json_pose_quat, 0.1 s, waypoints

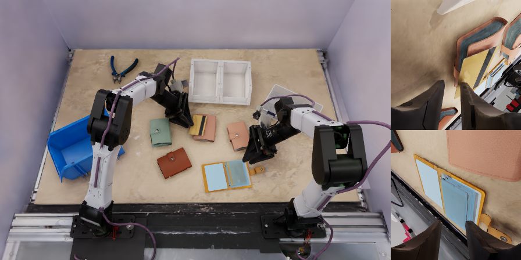R 217 -174 58, -10 68 -72, 8 -72 -69, 30. L 377 36 26, -11 -69 -72, -7 -72 70, 20. Camera -162 10 959, 48 0 -88, 0 -100 0
{"right": {"position": [0.217, -0.174, 0.058], "rotation": [0.370, -0.927, -0.055, 0.032], "gripper": 0.030}, "left": {"position": [0.377, 0.036, 0.026], "rotation": [0.374, 0.925, -0.053, -0.038], "gripper": 0.020}}

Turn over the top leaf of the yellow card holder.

{"right": {"position": [0.217, -0.174, 0.059], "rotation": [0.370, -0.927, -0.057, 0.030]}, "left": {"position": [0.380, 0.049, 0.058], "rotation": [0.348, 0.935, -0.059, -0.033], "gripper": 0.016}}
